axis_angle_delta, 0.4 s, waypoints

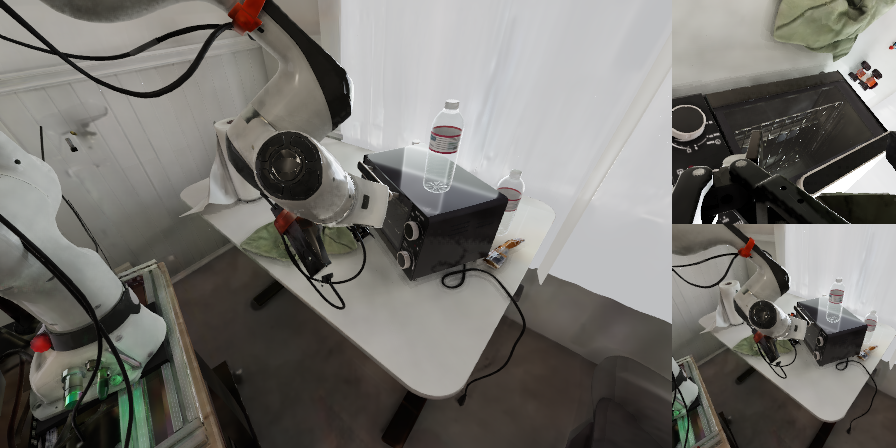R 491 -113 203, 55 45 -70, -2 85 52, 88. Camera 200 -502 567, 42 66 -62, 81 -58 -7

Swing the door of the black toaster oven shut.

position: -0.4 -0.2 -0.1; rotation: -0.77 0.63 -0.08 1.4; gripper: 8.7
